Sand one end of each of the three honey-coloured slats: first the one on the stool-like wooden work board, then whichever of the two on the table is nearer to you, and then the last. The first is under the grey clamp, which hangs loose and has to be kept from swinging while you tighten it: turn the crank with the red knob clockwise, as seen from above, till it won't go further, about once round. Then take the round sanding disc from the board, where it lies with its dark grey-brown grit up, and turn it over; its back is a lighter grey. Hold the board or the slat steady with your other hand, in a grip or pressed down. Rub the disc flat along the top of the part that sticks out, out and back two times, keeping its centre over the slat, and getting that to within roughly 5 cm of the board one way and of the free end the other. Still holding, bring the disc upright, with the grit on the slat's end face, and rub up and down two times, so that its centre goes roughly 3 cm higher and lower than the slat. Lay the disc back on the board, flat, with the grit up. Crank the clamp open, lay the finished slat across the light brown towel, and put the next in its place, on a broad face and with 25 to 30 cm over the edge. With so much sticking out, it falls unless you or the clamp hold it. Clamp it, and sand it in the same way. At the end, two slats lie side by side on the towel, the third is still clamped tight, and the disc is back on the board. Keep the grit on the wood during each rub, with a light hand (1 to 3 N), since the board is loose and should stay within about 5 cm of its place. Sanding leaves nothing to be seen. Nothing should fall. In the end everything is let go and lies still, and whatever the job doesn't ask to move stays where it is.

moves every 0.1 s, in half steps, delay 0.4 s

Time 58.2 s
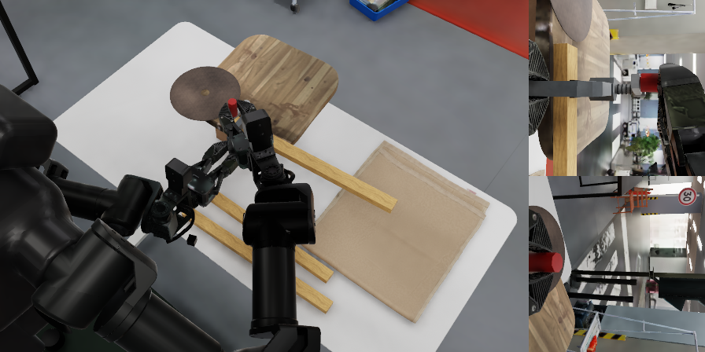C557 R482737450465517592593498536019e498727304 L484767446556507583583500444014e364757412

R504500498
R504500498
hold
hold
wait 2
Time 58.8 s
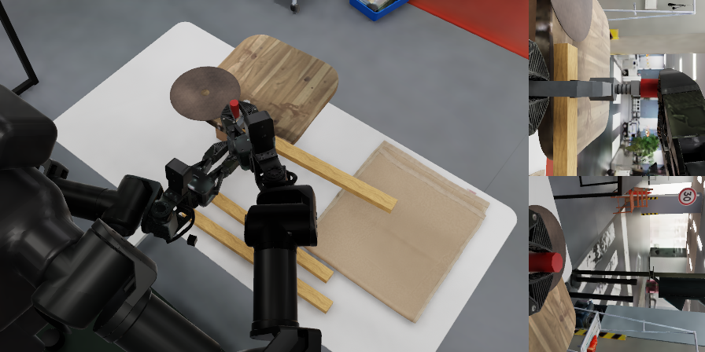C557 R483737449465517592593498536019e498727304 L484767446556507583583500444014e364757412

R502500500500500500538
R502500498500500500538
R509496477500500500533
R515492456500500500516
R538496435487494490505
R555504423473486479500
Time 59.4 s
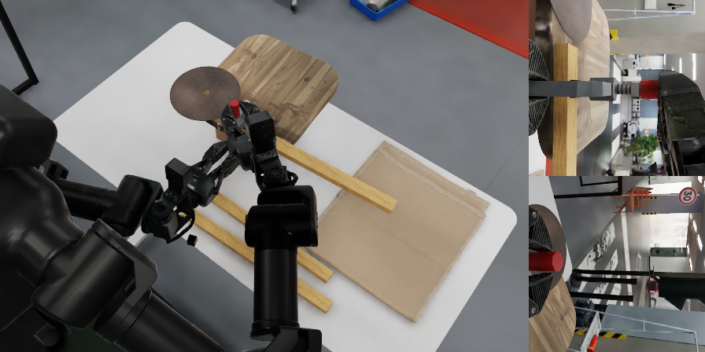C557 R484737449465517592593498536031e498726303 L484767446556506583583500444014e364757412

R571508453461480465500
R569516485453478460500
R565508504454476457500
R560506509455474459500
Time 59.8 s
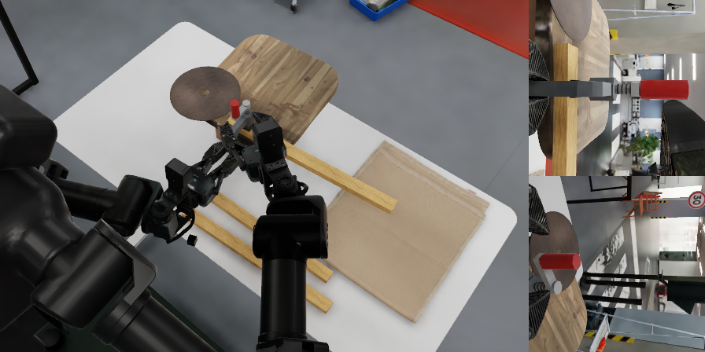C557 R489737439463525589592497539055e501718298 L484767446556506583583500444014e364757412

R558514509453476460500
R557516507453476460500
R557518503451474460500
R561522502448474458500
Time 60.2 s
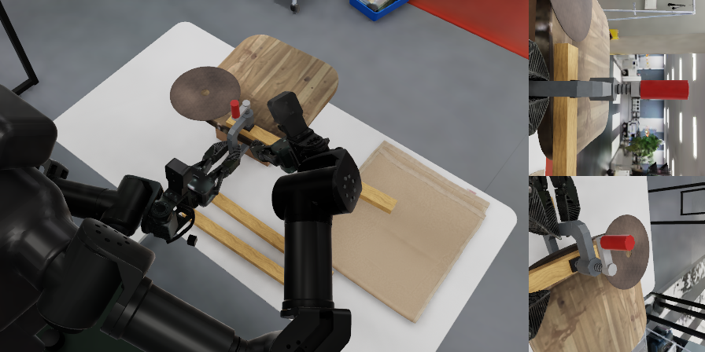C557 R503743433462564567581488557055e509708308 L484767446556506583583500444014e364757412

R557536503453476462500
R552554499457480465500
R532570496473490479500
R508576499489496493500
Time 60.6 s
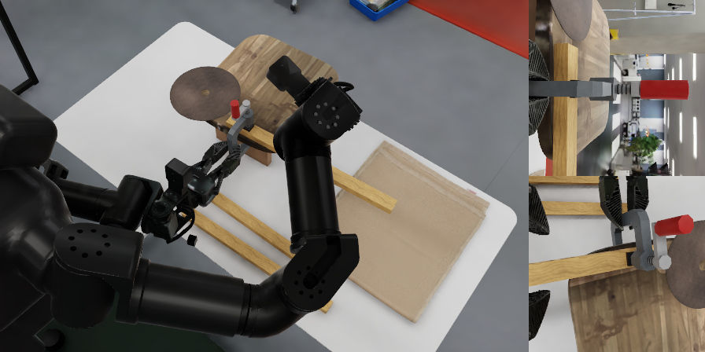C557 R516747433477592532566490574055e513699330 L484767446556507583583500444014e364757412

R501572496
R496566497
R496536499
R494514499
